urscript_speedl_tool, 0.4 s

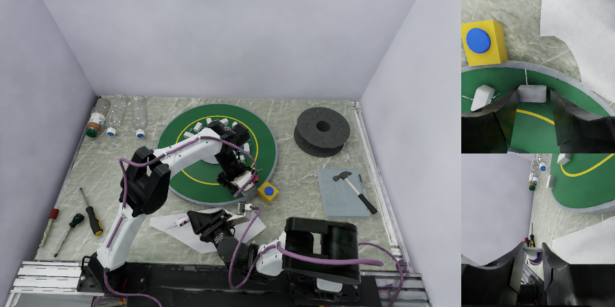R -107 752 276, -50 9 86, 35 93 11, 26. L 26 819 391, 41 80 -43, -77 6 -63, 48. Camera 867, 0 84 54, 100 0 0

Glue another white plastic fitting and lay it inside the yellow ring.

speedl(in_tool([0.000, 0.000, 0.000, 0.00, 0.00, 0.00]), a=5) # right
rq_move(196) # right
speedl(in_tool([0.005, 0.002, -0.010, 0.00, 0.00, 0.00]), a=5) # left
rq_move(255) # left
